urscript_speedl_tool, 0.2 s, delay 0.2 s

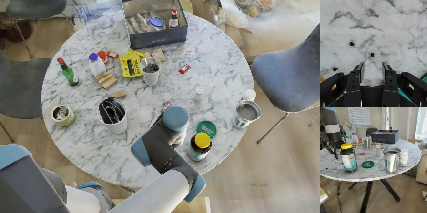R 45 878 274, 1 100 1, 56 -1 83, 34. Camera 943, 0 89 46, 100 0 0

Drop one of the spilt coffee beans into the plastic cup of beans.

speedl(in_tool([0.043, 0.002, 0.085, 0.00, 0.00, 0.00]), a=5)
rq_move(154)
